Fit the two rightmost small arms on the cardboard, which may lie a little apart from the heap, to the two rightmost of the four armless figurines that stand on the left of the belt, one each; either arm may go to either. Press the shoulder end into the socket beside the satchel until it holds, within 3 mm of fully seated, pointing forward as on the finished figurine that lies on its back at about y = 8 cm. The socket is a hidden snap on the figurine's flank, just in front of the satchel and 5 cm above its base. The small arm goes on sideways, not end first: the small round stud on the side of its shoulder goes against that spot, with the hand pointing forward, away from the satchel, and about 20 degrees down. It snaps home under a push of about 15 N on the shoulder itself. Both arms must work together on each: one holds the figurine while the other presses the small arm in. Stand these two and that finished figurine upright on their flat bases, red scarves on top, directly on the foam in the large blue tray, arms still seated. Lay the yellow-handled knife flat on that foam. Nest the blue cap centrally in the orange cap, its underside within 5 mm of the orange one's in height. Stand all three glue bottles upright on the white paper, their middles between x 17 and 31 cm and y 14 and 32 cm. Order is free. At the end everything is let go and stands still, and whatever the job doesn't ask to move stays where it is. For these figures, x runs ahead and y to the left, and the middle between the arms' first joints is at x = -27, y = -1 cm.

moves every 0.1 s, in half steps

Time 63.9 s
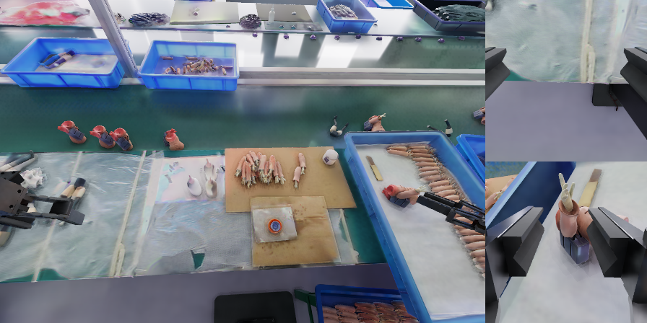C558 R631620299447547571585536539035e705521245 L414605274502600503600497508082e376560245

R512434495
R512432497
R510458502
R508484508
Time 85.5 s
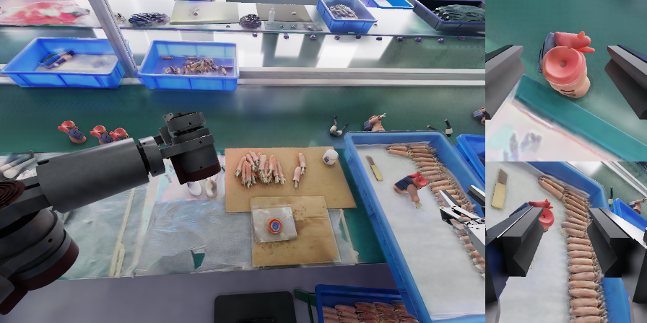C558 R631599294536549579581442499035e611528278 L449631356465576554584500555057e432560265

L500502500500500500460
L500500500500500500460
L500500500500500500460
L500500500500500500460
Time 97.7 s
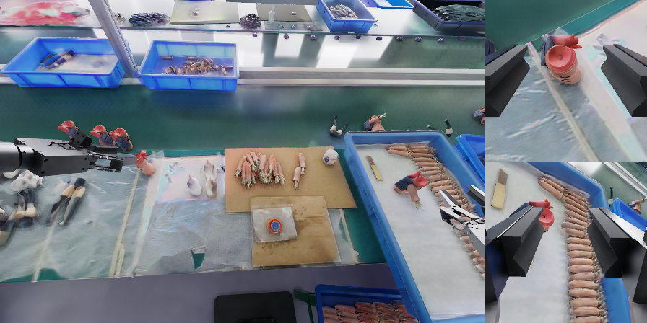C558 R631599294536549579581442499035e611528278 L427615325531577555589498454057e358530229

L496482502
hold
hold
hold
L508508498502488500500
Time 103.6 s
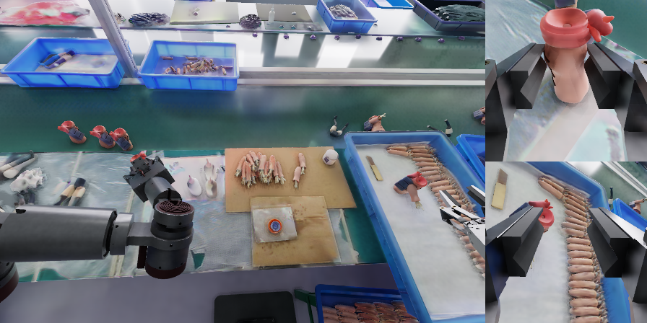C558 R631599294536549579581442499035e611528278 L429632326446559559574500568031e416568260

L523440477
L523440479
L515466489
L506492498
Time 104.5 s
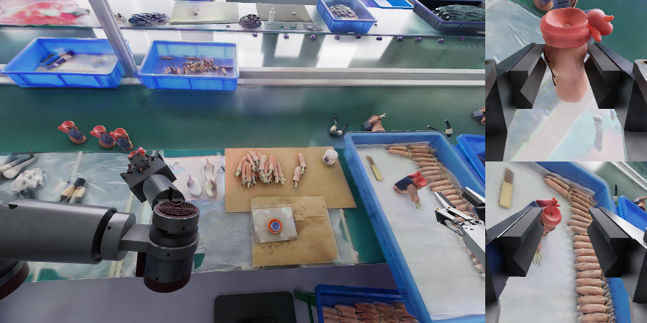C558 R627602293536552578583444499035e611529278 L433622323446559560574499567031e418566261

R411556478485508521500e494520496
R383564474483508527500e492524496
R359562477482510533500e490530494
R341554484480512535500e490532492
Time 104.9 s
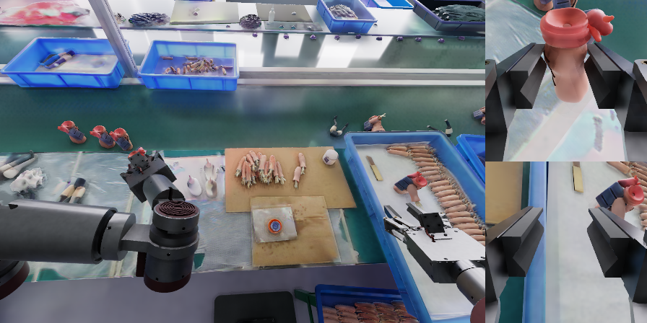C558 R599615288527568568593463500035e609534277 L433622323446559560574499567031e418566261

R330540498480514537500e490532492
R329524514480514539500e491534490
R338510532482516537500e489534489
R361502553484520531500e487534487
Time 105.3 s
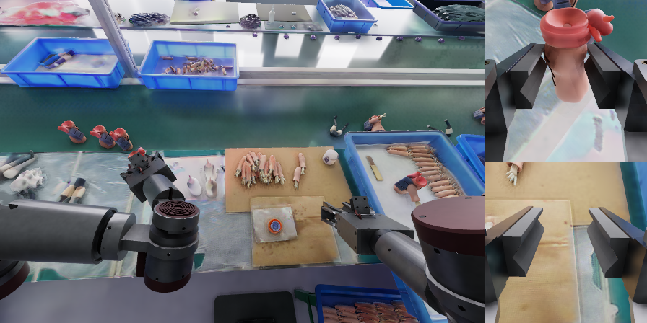C558 R563619293513582555599489494035e607541275 L433622323446559560574499567031e418566261

R388498569487520527500e487532485
R418500578487520523500e489528487
R450508582487520517500e489526487
R478518581487518511500e491524488
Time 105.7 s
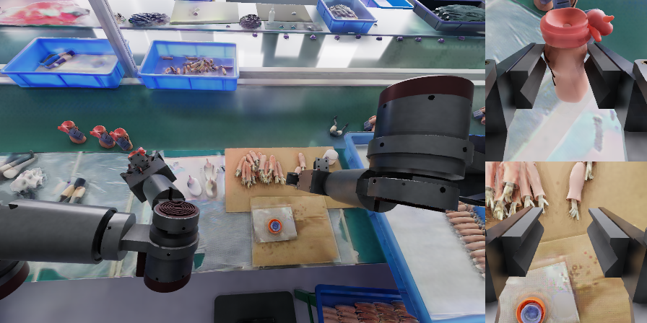C558 R547619310506589546598503482035e604546272 L433622323446559560574499567031e418566261

R500528572486516505500e491522490
R517536557486514503500e492518492
R526538541488512501500e496516494
R529536529490510498500e494512494
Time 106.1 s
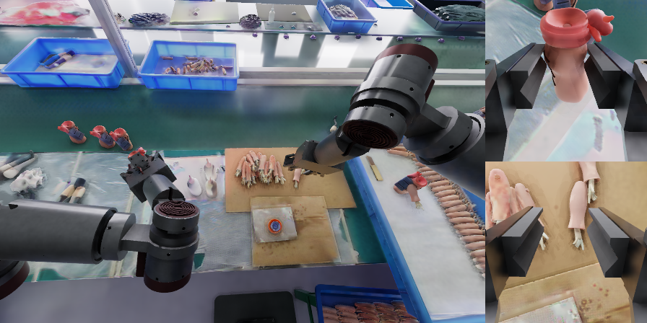C558 R550626322509593537596502473035e603550270 L433622323446559560574499567031e418566261

R523530519492506498500e494508496
R514518509494502500500e500506498
R506508502e500502500
hold
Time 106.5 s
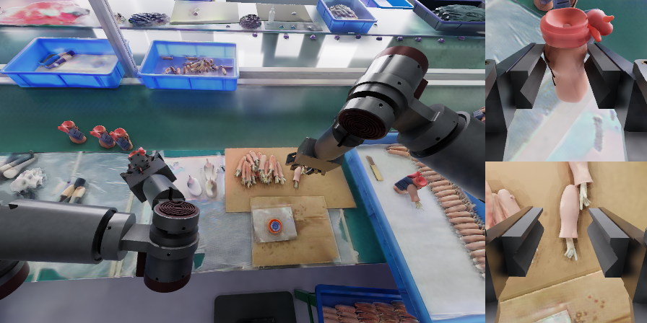C558 R552629324510594533596501471035e602551270 L433622323446559560574499567031e418566261

hold
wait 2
R502512500
R502524498
R502528494500502500500
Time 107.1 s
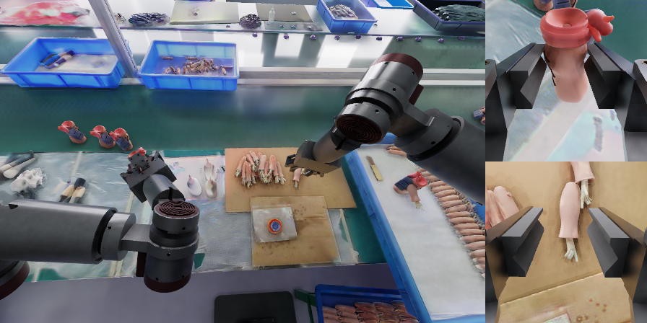C558 R552632324509594533596501471035e603552269 L433622323446559560574499567031e418566261

R502528494
R502530496
R502530496
R502518496
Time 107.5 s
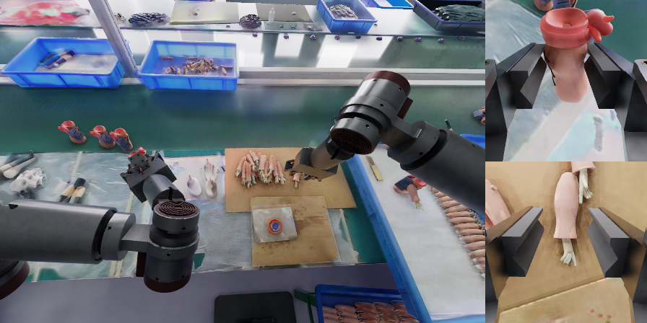C558 R553637323510594533595501470035e603555268 L433622323446559560574499567031e418566261

R502516500
R500522504
R500518500
R500510498
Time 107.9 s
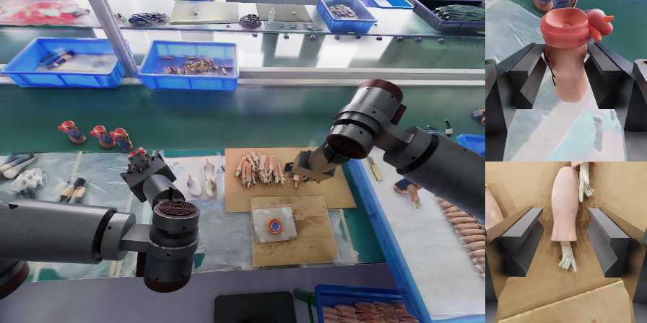C558 R553641324510594533595501470035e603556268 L433622323446559560574499567031e418566261

R500506500
R500504500500500500465
R500502500500500500465
R500500500500500500478
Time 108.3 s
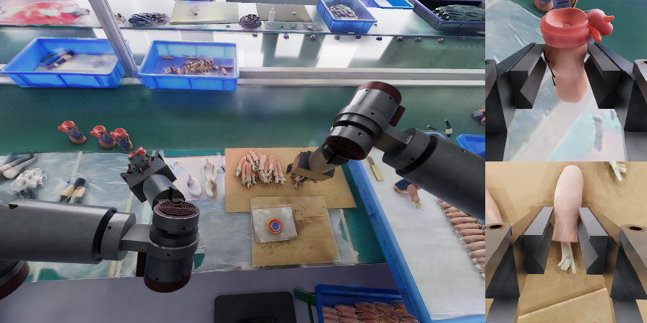C558 R553642324510594533595501470019e603556268 L433622323446559560574499567031e418566261

R500500500500500500482
R500500500500500500482
R500500500500500500482
R500458500
R500416500
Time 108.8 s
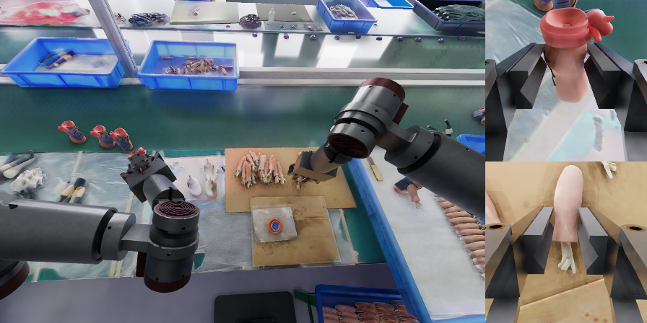C558 R554637322511594532595499470019e603556268 L433622323446559560574499567031e418566261

R500442504
R500484504
hold
hold
R500492498512488497490
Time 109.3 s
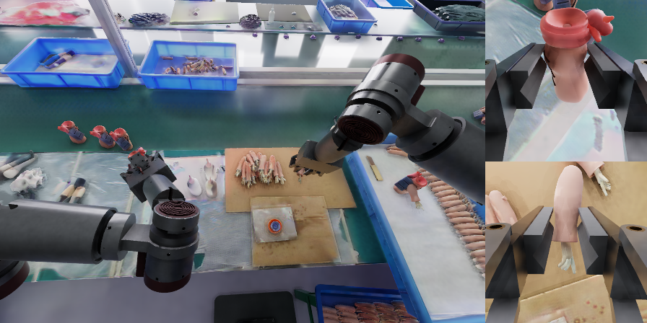C558 R553631324510593536596501471019e604553270 L433622323446559560574499567031e418566261

R498484494522476493490
R500486494524474493490
R498484496526474495490
R498484496526472493490
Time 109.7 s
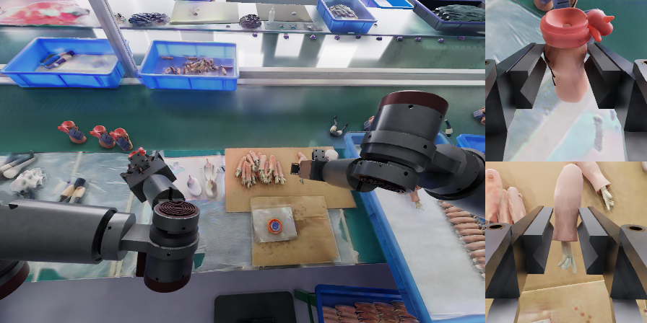C558 R552627322505584554600500491019e611559271 L433622323446559560574499567031e418566261

R498482496524472493490
R498482498524474493490
R498482498524474493490
R498482496524474493490
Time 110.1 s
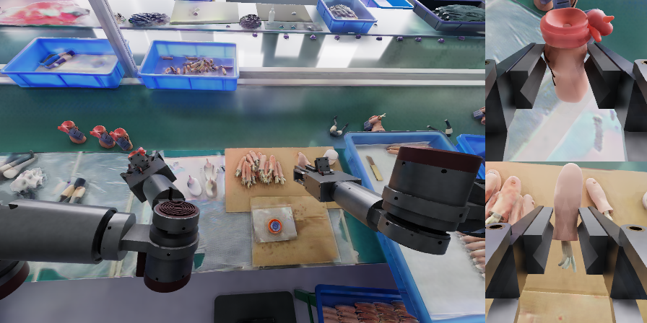C558 R551623321496573568599495511019e617561272 L433622323446559560574499567031e418566261

R498482498526474493490
R496482498526472493490
R496482496524472495490
R498482496524474495490
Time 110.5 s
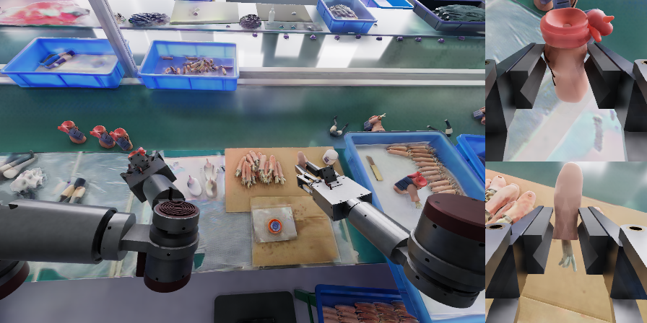C558 R551619320484559579595487529019e624562273 L433622323446559560574499567031e418566261

R498482496524474493490
R496482496526472493490
R496480498526472493490
R496480496524474493490
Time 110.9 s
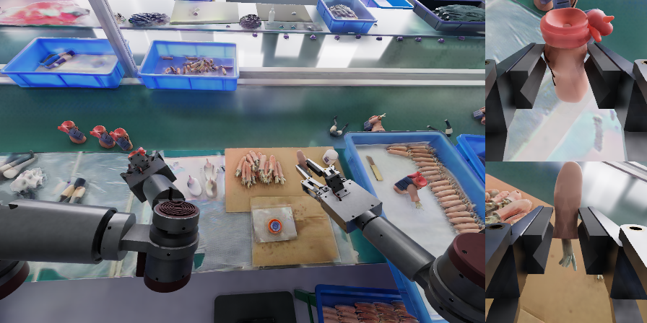C558 R550615319470544584586475544019e631561275 L433622323446559560574499567031e418566261

R496480496524474493490
R496482496526474493490
R498482496526474495490
R496480494524472495490
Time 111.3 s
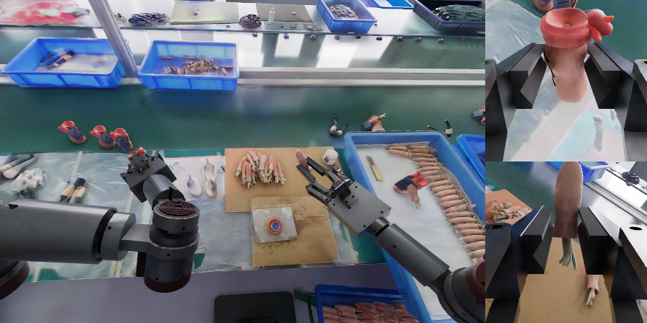C558 R548611318454530584575462555019e638560276 L433622323446559560574499567031e418566261

R498480496524472493490
R498480498526474493490
R498482496526474493490
R496480496526474493490
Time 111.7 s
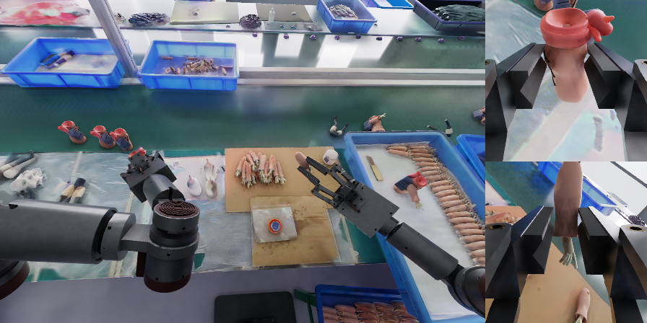C558 R547607316438517577561449560019e646556278 L433622323446559560574499567031e418566261

R496480496526474493490
R496480496524472493490
R498480496524472493490
R498480496526474493490
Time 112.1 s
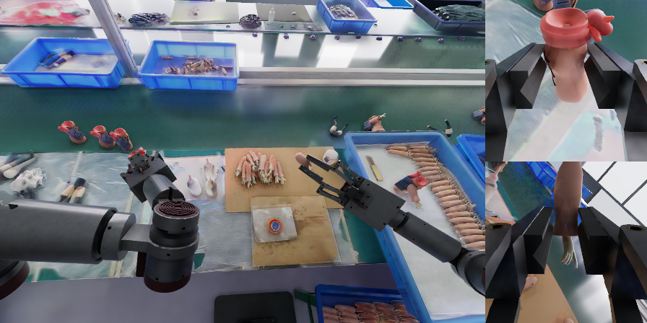C558 R546603314424507565546435561019e652551279 L433622323446559560574499567031e418566261

R496480496526474493490
R496480496526474493490
R496480496528472493490
R496480494526472493490
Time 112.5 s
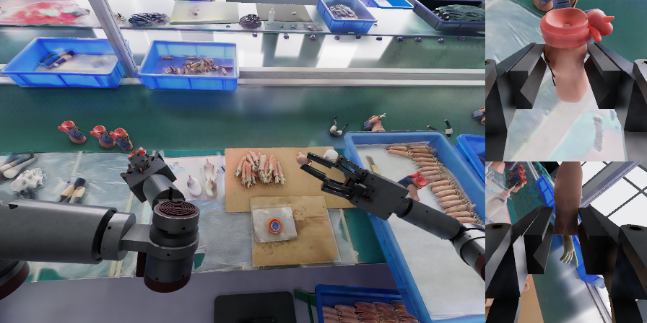C558 R545599313412499548531422555019e655546280 L433622323446559560574499567031e418566261

R496480494526474493490
R496480494528474493490
R494482492528472493490
R494482494526472493490
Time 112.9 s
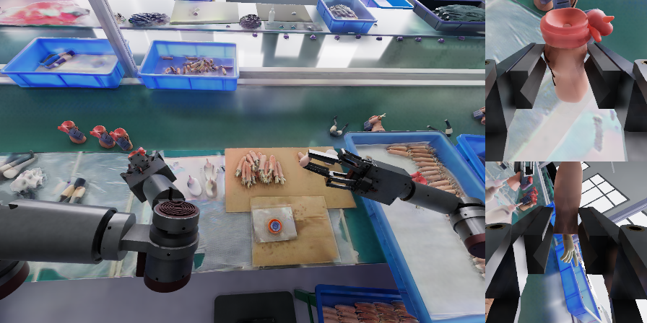C558 R544595312404496529517412544019e655541281 L433622323446559560574499567031e418566261

R494480492526472493490
R495480490526472493490
R494480492526472493490
R494480492528474493490
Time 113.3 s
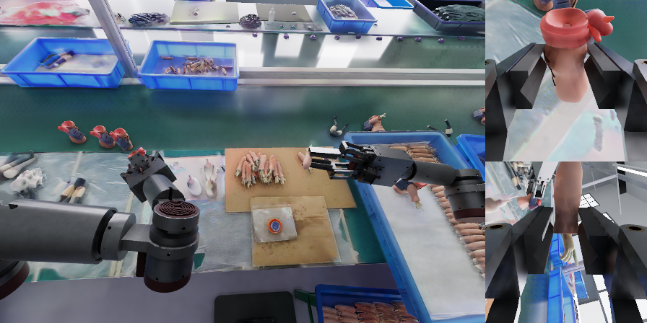C558 R544591310400497508505404528019e652537283 L433622323446559560574499567031e418566261

R492482492528474493490
R492482492526472495490
R493482490526472495490
R496490494514484497490
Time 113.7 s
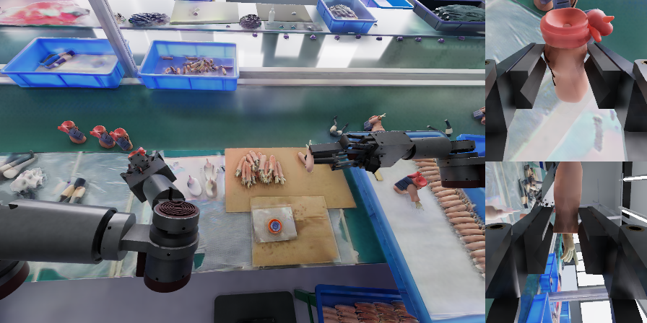C558 R543587309401500490498401511019e647536284 L433622323446559560574499567031e418566261

R498498496504496498490
hold
hold
hold
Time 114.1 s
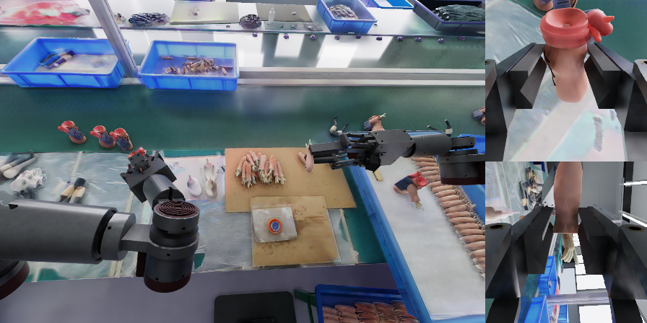C558 R542587309401501489498400509019e646536284 L433622323446559560574499567031e418566262

hold
L502500502498502498490e498498502
L510500508498504498490e498496502
L519500517500508498490e502492504
L533502526500514498490e500488508
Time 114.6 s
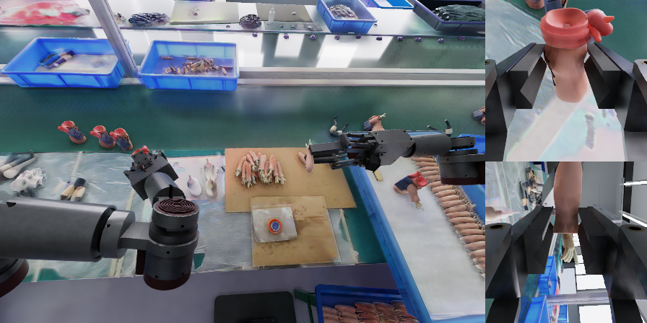C558 R542587309401501489498400509019e646536284 L436623325450560562577499564031e418565262

L542502534498520498490e500484508
L550502539498524496490e500482510
L560500543498526496490e499478512
L570498548498530498490e503476514
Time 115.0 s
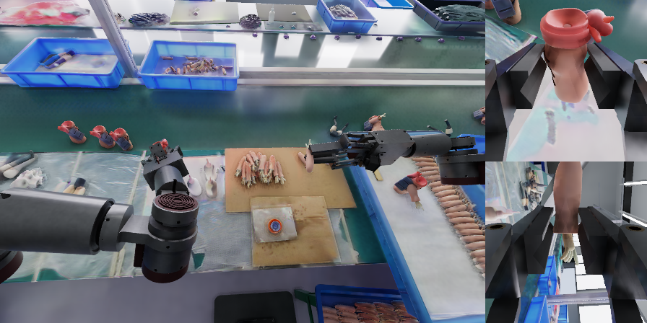C558 R542587309401501489498400509019e646536284 L448623333463562569588498548031e418561264

L578496548500534498490e501472514
L584494548500536498490e499470514
L590492547498538498490e499468514
L596488543500542498490e497464514
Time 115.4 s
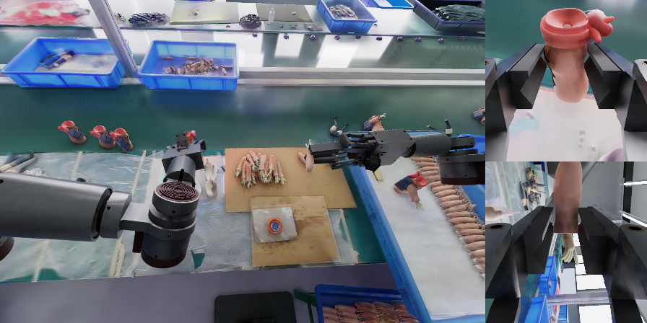C558 R542587309401501489498400509019e646536284 L467623343485564576598498522031e419555267

L598486537500544500490e497462514
L599484531500546502490e497460514
L603480525502548502490e497458514
L599478517502550502490e495458512
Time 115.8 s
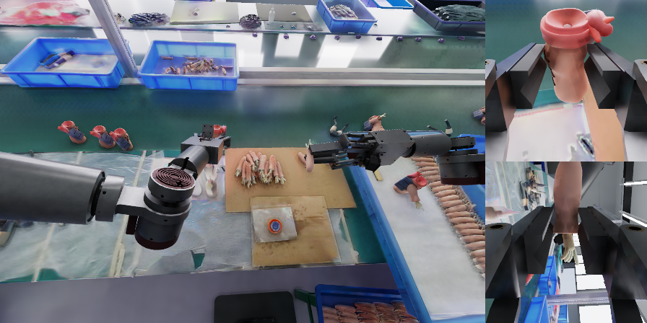C558 R542587309401501489498400509019e646536284 L490621348512564576599500485031e419547270

L598474509502550504490e496456510
L592474501504550504490e498456510
L591474490504550504490e498456508
L581472484504550506490e498456508
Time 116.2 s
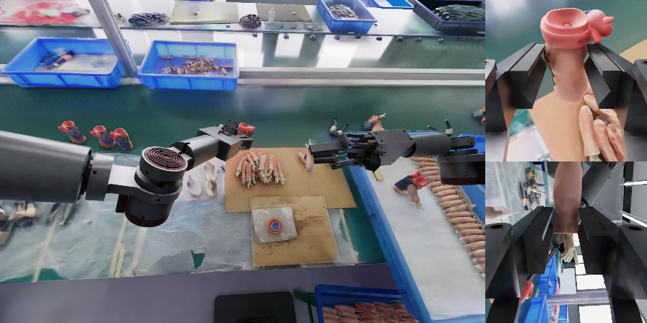C558 R542587309401501489498400509019e646536284 L510616347537563568586504449031e418538272

L577470474504550504490e496454506
L568470467506548504490e494454504
L560468463506548504490e494456502
L552468457506548502490e492456502
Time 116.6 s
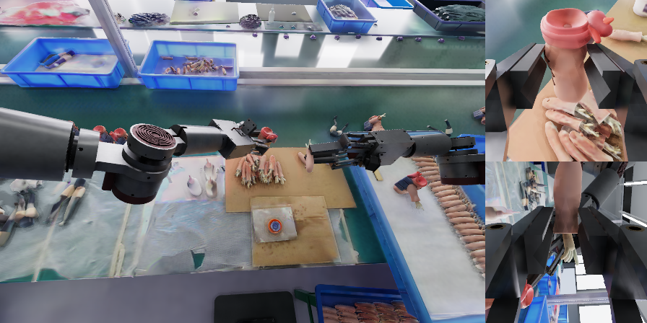C558 R542587309401501489498400509019e646536284 L524611339558563552561509421031e417529273

L540468454506544502490e492458500
L533466450506544504490e492460498
L527464447504542500490e492460498
L521464447504540498490e492464496
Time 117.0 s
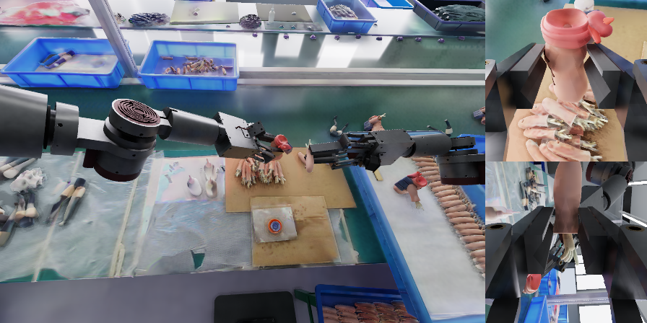C558 R542587309401501489498400509019e646536284 L531606327571562533532514406031e416521272

L511468446506538500490e494464496
L507464448502534500490e494466496
L502464450502532498490e494470496
L498468452506532498490e494472494
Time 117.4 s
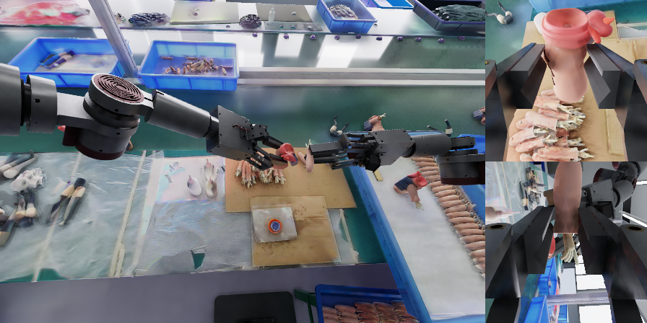C558 R542587309401501489498400509019e646536284 L532599316577562515506517402031e415514272

L496468456502524498490e494474494
L496470460504524498490e494478494
L494472464502522496490e494482496
L494476470500516496490e494484496
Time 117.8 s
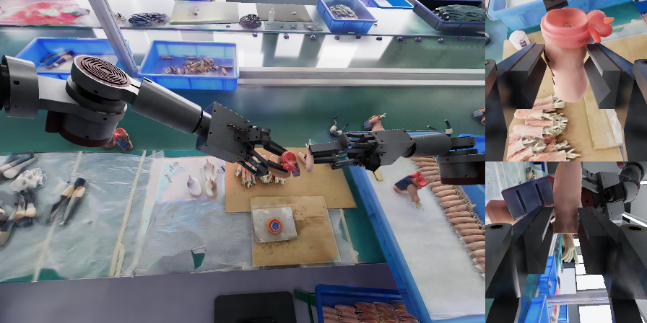C558 R542587309401501489498400509019e646536284 L530594307580560503490518402031e414510271

L495480478500512498490e496486496
L497484484502508498490e496490498
L498490490502506498490e496494498
L498494496e498498500
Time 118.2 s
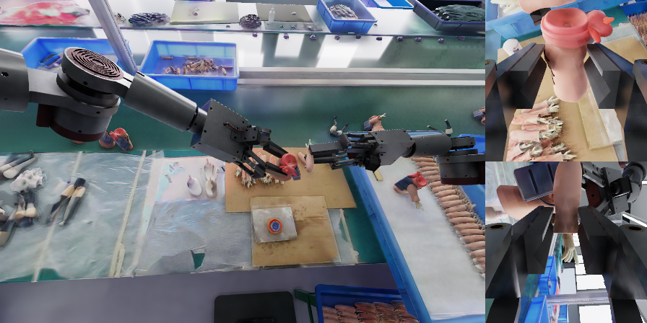C558 R542587309401501489498400509019e646536284 L530592305580560499485519403031e413508270

hold
hold
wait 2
R496506506502502506490e494526496
R491514514505506518490e485572487
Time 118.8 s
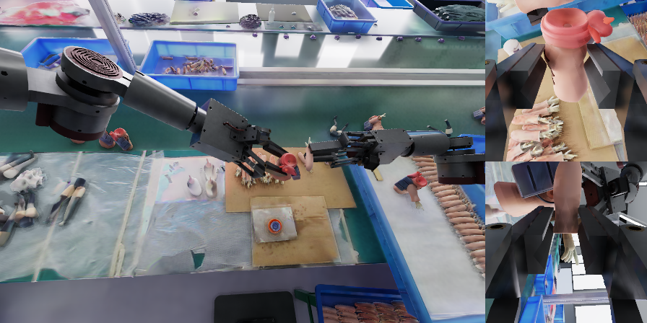C558 R542587310401498489502400507019e645538283 L529592305580559499485519403031e413508270

R493518512505508518490e485580483
R496516500502504508490e493542490
R500506498
hold
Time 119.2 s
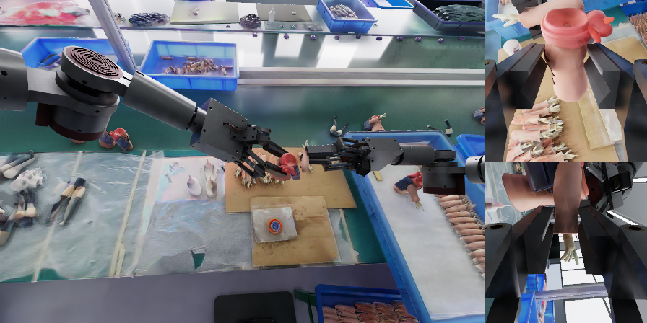C558 R541590311401492492508400506019e644547282 L529592305580559499485519403031e413508270

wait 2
R498500502494502500490
R498500504488502499490
R498498504486502497490
R496500502494502498490
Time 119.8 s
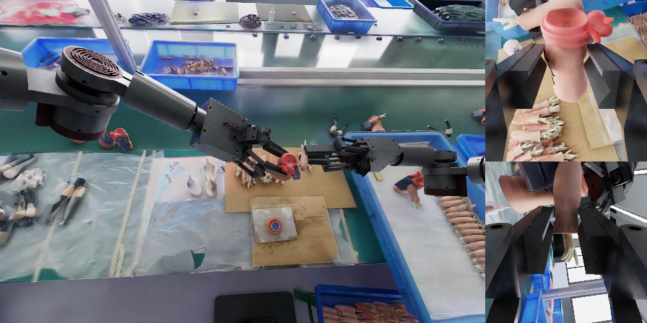C558 R541590311400492494507401512019e644546282 L529592305580559499485519403031e413508270

R496500504
hold
R498502500506500500490
R496500500512500501490
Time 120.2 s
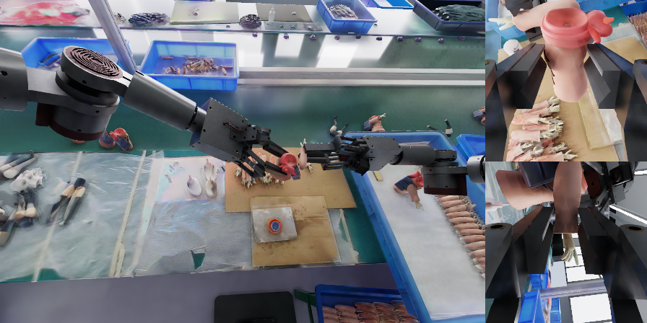C558 R540589312400492494507401509019e644546282 L529592305580559499485519403031e413508270

R496500500508500500490
R498500500496500500490
R496500500486500499490
R496502502484500499490
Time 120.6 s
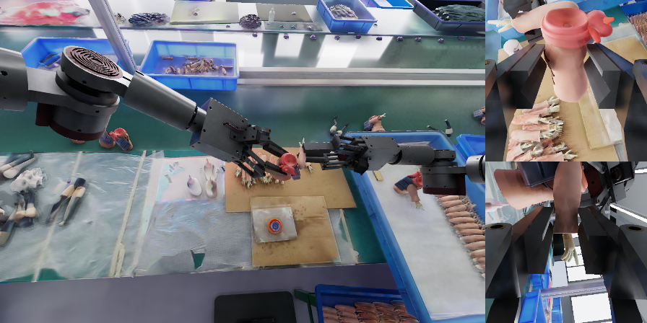C558 R539589312400492494507401513019e644546282 L529592305580559499485519403031e413508270

R496502502484498499490
R496500500498500500490
R496500500514502501490
R496500502514500501490
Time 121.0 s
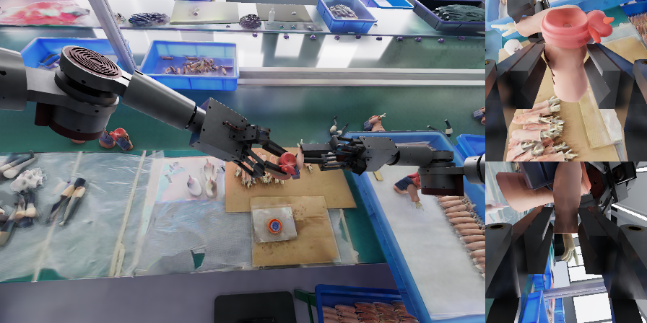C558 R539590312400493494507401512019e643546282 L529591305580559499485519403031e413508270

R496502502514500501490
R496502500502500500490
R496500500488500501490
R496500500484500499490
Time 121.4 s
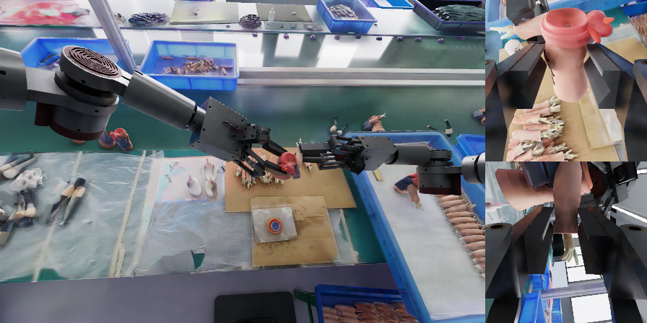C558 R538590312400492494507401513019e642547282 L529591305581559499485519403031e413508270

R496502500484498499490
R496500502498500500490
R496502500510500500490
R496500500508500500490
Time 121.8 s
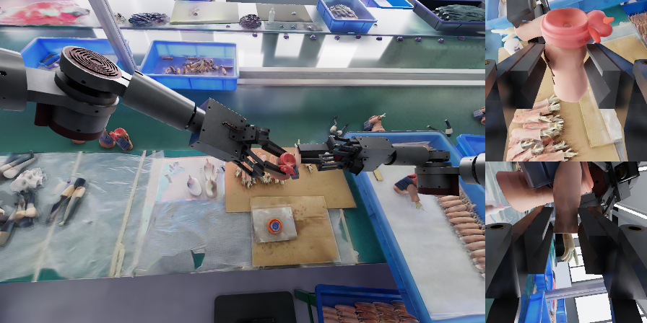C558 R537591312400493494506401514019e642548282 L529592305580560499485519403031e413508270

R494502500506500500490
R496500502
R496502500504500500490
R496502500502500500490
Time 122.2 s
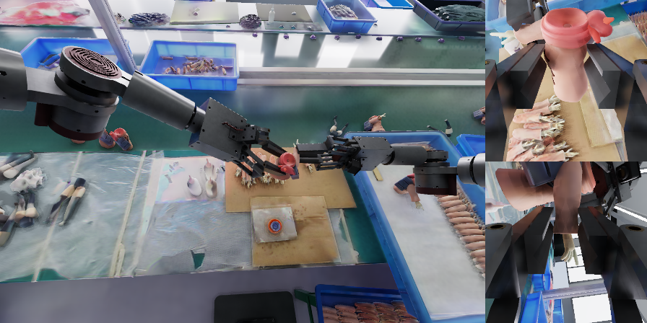C558 R537591312400493494507401512019e641548281 L529592305580560499485520403031e413508270

R494500500498500500490
R496500500
hold
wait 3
R498500500498500500514
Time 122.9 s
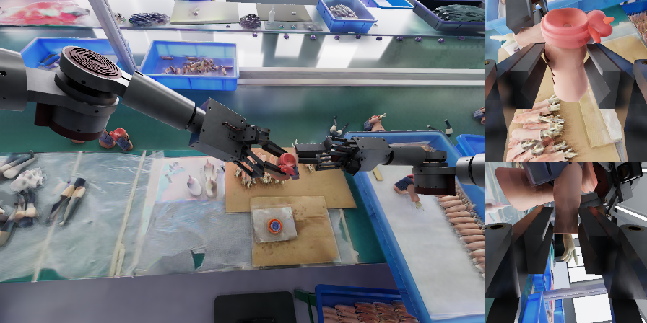C558 R536591312400493494507401512019e641548281 L529592305580560499485520403031e413508270

R498500500498500500512
R500500500500500500509
hold
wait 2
R510496498498506492500
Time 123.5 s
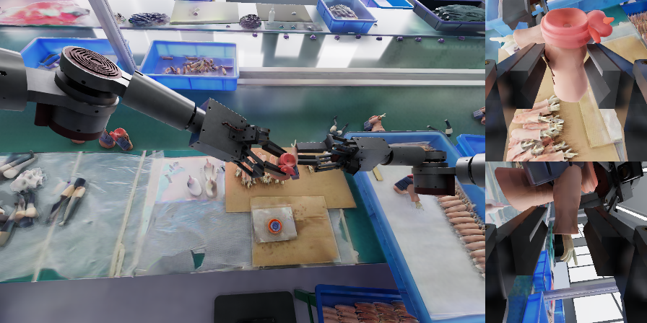C558 R536592312400494495505401513029e642546282 L529592305580560499485519403031e413508270

R518494497499512484500
R522486503499514484500
R518488505497514484500
R516490503497514484500
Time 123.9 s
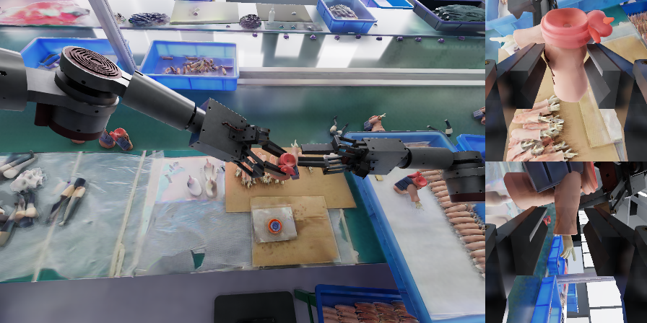C558 R539591311400506504494401514029e650530284 L529592305580560499485519403031e413508270

R514488503499514484500
R510490500499514484481
R504490496497514482481
R504490494497514482489
